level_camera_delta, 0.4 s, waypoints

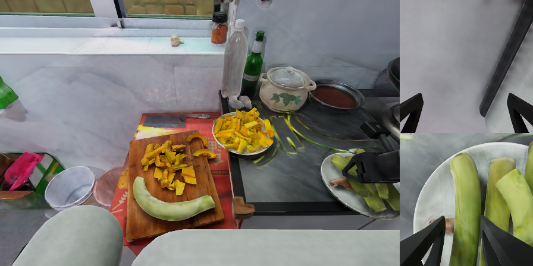R 406 448 291, -12 90 41, 99 10 6, 36. L -319 893 -2, 0 100 0, 97 0 25, 89. Base. Camera 508, 0 71 70, 100 0 0

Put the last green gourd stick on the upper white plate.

R503454489499500499500 L500500500
